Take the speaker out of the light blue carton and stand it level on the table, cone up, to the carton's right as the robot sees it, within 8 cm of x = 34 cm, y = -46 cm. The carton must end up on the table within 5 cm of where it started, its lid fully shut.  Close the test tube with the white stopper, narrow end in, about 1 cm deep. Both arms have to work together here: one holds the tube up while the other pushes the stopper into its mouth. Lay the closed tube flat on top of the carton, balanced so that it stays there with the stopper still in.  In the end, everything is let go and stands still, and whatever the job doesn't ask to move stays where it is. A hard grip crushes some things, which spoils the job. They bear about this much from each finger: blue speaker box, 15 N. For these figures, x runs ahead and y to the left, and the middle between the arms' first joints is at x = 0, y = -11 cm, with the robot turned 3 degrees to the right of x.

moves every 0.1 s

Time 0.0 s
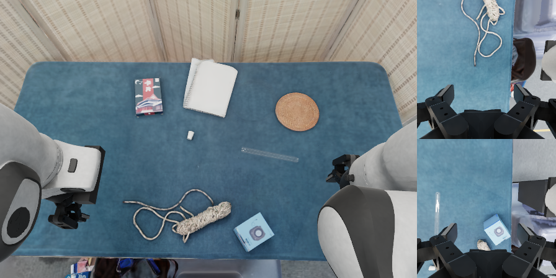C568 R565644269500600497494497400085e559558153 L437645273501600496499496400085e434558158

R498507500499498505500 L511507498500500497500
R495514500498495510500 L522513495500500494500
R494519501498494513500 L531519493500501492500
R494519503498494513500 L531519493500501493500
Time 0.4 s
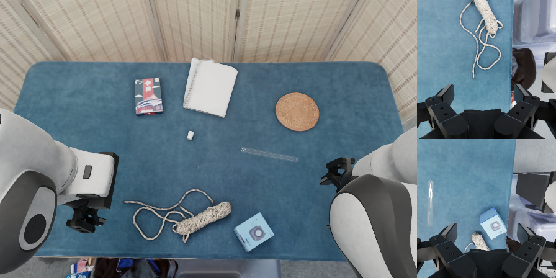C568 R563649269486599493501493400085e562556157 L446651271509599496498496400085e433558158

R493515502498495511500 L527515495500500494500
R494516502498496511500 L527515495500500493500
R494516502498495512500 L529517495500501492500
R494516502498495513500 L529518494500501493500
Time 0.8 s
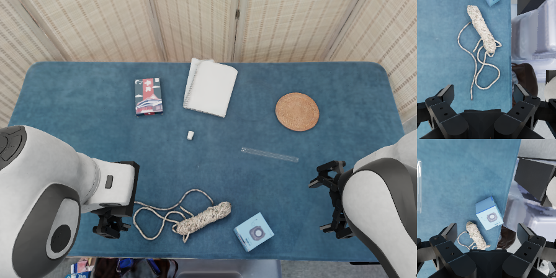C568 R560656269471595488510491401085e565554165 L458657269519598496497496400085e430558159

R495516503498495512500 L529518495500500493500
R494516503498494512500 L530517495500500492500
R494516502498494512500 L529517494500501493500
R495516502498495512500 L529518494500501493500
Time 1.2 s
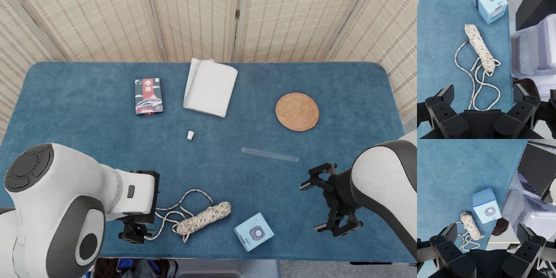C568 R558663269456588482520490402085e568551176 L470664267529596496496497400085e427556163

R494515502498495512500 L530517495500501492500
R494514501498495512500 L529518495500500492500
R495516502498495512500 L528518495500500493500
R494515502498494513500 L530517494500501492500
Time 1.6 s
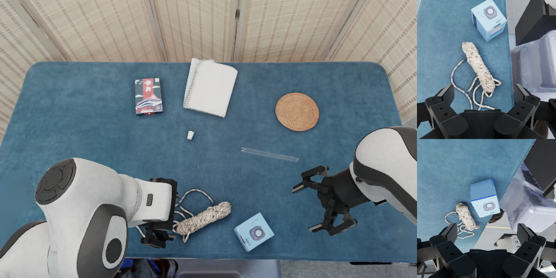C568 R555670269443578475529491405085e569551189 L482671265539592496494498400085e426554171

R495515503497495512500 L529516495500501493500
R495516503497495511500 L528518495500500493500
R495516503498494512500 L530517495500500492500
R494515502498495512500 L529517494500501492500
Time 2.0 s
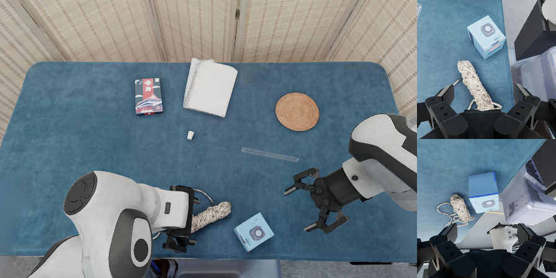C568 R553677269433567467538492408085e567553206 L494678262548587495493498400085e427551182

R495517503498495513500 L529518496501501493500
R495517502498494514500 L530518496500500493500
R496515502498495511500 L525516497500500494500
R495519503498495511500 L520517498500500496500
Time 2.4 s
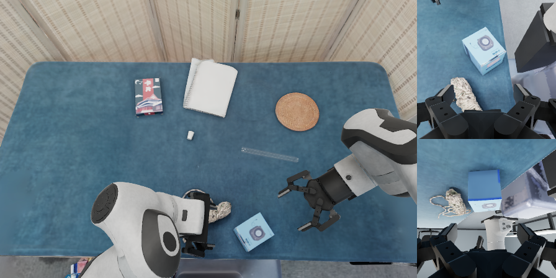C568 R551684269426553459546497411085e565560225 L505685261556583495493499400085e435550195

R491521502498494514500 L519518500501500497500
R492527499497496511500 L518522498
R494528499499498505500 L515520499
R493516499 L511513501
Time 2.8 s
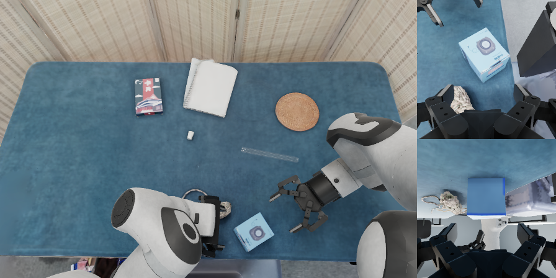C568 R548694268422542454551500414085e564568239 L511693260557582496492500400085e444551203

R495507500 L506507501
R497510498 L503503500
R497511498
R496511499
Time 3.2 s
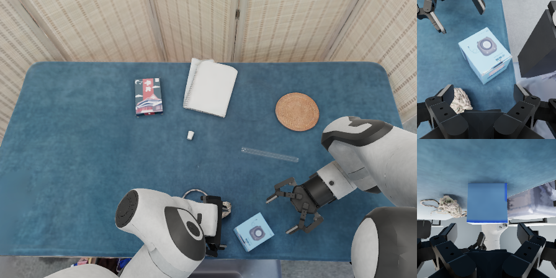C568 R546698267422543454551500414085e564570240 L512694260557582496492500400085e446552204

R497509499
R498507499
R498507499
R497508500
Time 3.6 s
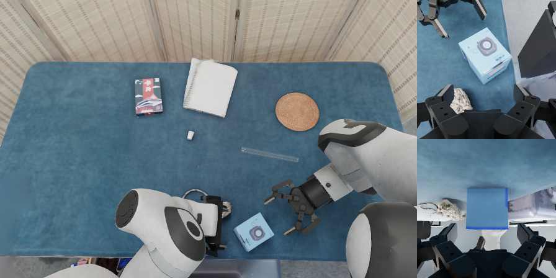C568 R545700266422543454551500414085e563571242 L512694260557582496492500400085e446552204

R497508500
R498505500
hold
hold
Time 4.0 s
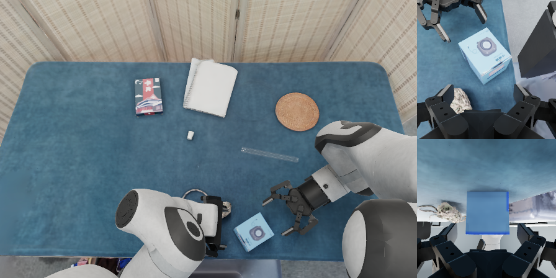C568 R544702266422543454551500414085e563572243 L512694260557582496492500400085e446552204

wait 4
R492504495499499500500
R485507490
R483508489
R487507492
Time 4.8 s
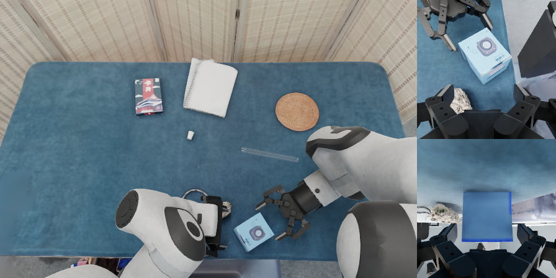C568 R539704263423542453552499415085e562572243 L512694260557582496492500400085e446552204

R491505495
R492504495
R493504495
R494504496
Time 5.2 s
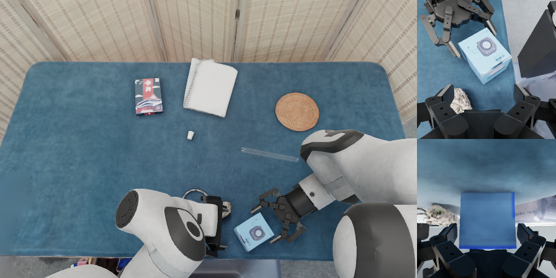C568 R536706261423542453552500414085e561572243 L512694260557582496492500400085e446552204

R496502498
R496503497
R495503497
R494504496
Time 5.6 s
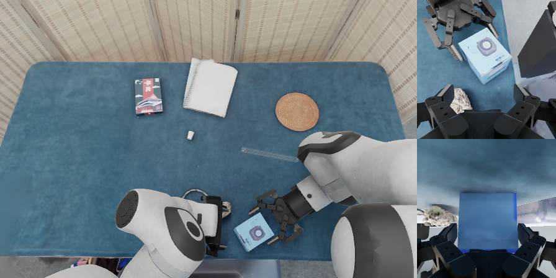C568 R535707260422542453552500414085e560572243 L512694260557582496492500400085e446552204

R496503497500500500484
R499502499500500500484
R501501499500500500487
hold
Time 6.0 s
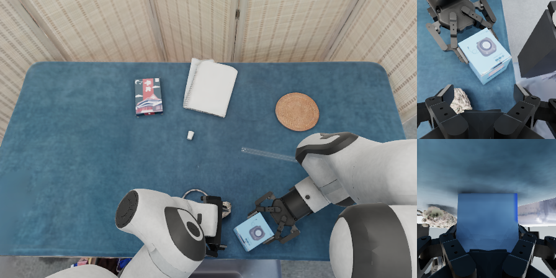C568 R534707260422542453552500414069e560572243 L512694260557582496492500400085e446552204

hold
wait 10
R500497499500506500500
R500494499500512500500
R500493499501518500500
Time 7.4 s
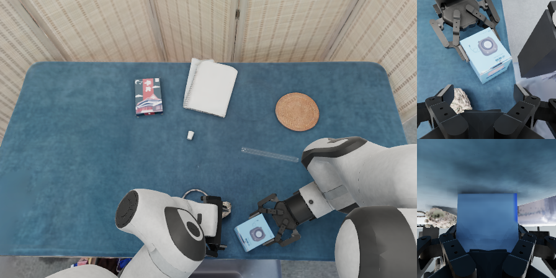C568 R535707259418543462542499409069e561571241 L512694260557582496492500400085e446552204

R499492500501519501500
R497494501501520501500
R497496500501520501500
R497497501501520501500
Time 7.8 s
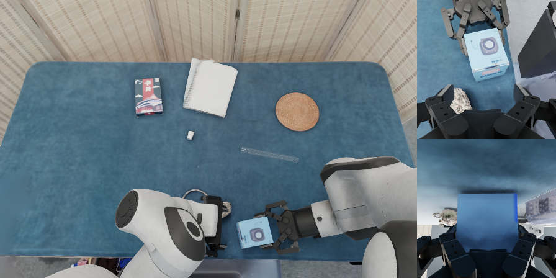C568 R535707258411543487514499401069e565567236 L512694260557582496492500400085e446552204

R498497501501519501500
R498497502501515501500
R497496502501512501500
R498498504500507501500
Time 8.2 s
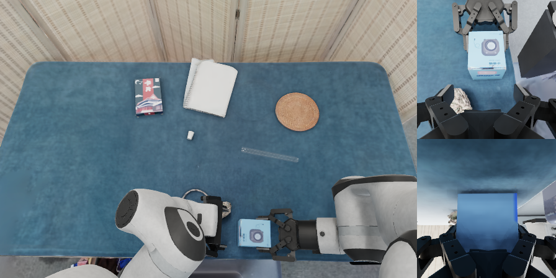C568 R535707258410543505494500400069e566565234 L512694260557582496492500400085e446552204

R499501504
R499500504
R499500504
R499500504
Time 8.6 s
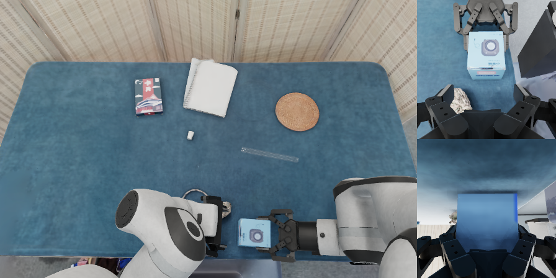C568 R535707258410542506493499400069e567565234 L512694260557582496492500400085e446552205

R499500504
R499500504
R499500504
R499500504
R499500504
R499500503
R499500503
R499500503
R499500503
R499500503
R499499503 L507508497
R499499503 L513514495
R499499503 L514516495500499500500
R500500502 L511513500
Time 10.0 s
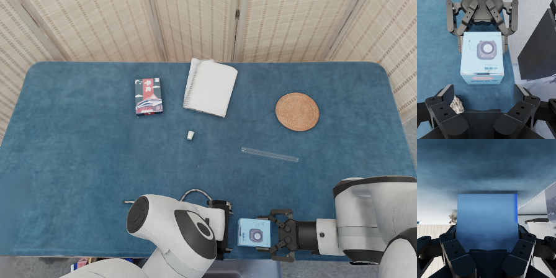C568 R534707258410542506493500400069e567565234 L516699258557582496493500400085e452553208

L507509501
L506510500
R500500502 L506508500
R500500501 L506507501
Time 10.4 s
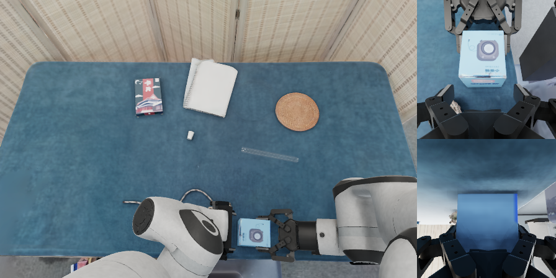C568 R534707258410542506493500400069e567565234 L518702259557582496493500400085e455555211

L504504501
L504505500
L504505500
R500499500 L505507500
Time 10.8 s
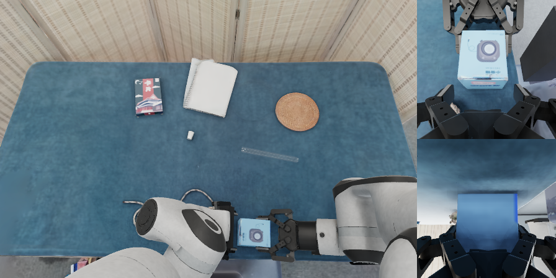C568 R534707258410542506493500400069e567565234 L520704259557582497493500400085e457556212

L504505500499500500484
L502502500500500500484
L500500500500500500488
hold
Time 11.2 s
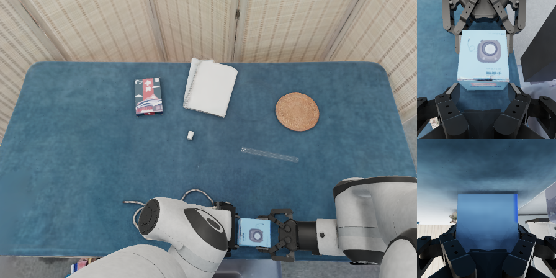C568 R534707258410542506493500400069e567565234 L520705259557582497494500400068e459556213

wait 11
L499503500
L497506500
L495507501
L493506501
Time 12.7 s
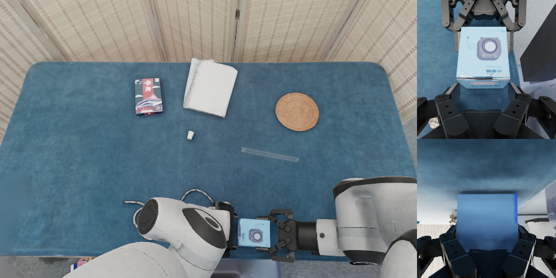C568 R534707258410542506493500400069e567565234 L519706259558582496493500400069e458556213

R500499501 L488500501
R500497501501500501500 L485494502
R500489501501500505500 L483484502
R501482500501500509500 L484478502
